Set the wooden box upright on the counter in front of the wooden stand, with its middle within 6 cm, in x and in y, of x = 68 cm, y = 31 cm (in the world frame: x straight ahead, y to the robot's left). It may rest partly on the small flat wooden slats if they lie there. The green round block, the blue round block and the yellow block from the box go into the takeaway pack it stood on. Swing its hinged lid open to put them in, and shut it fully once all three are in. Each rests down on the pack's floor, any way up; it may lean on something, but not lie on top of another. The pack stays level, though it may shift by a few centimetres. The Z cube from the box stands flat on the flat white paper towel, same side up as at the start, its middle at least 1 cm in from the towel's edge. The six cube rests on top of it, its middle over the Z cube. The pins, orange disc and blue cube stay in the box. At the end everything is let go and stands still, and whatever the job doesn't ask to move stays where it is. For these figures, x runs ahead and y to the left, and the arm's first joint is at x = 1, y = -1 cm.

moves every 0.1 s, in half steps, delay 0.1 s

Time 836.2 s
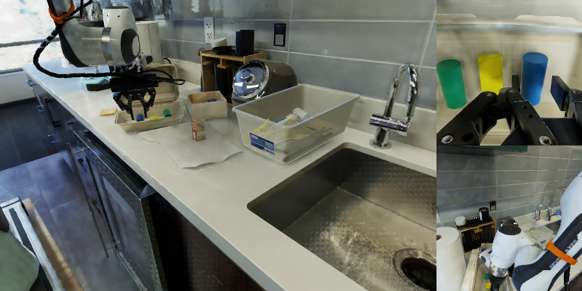C528 R428585477495598520404500473041e432450374

R501448494
R503424490
R504406486
R510394487501498504500
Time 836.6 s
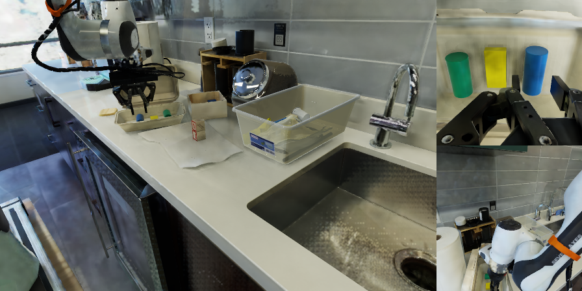C528 R429579477496598520404502474040e431447371

R520388487503498507500
R531384493503494507488
R541384498503492509488
R545386511503490509479
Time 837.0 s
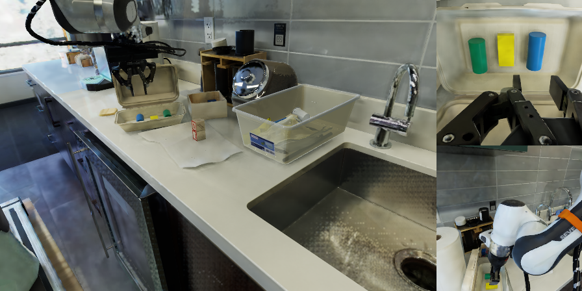C528 R431565477496598521403502475038e429440363

R547386525505488509489
R546390545504486511479
R547396562504486513488
R544410580504484515489
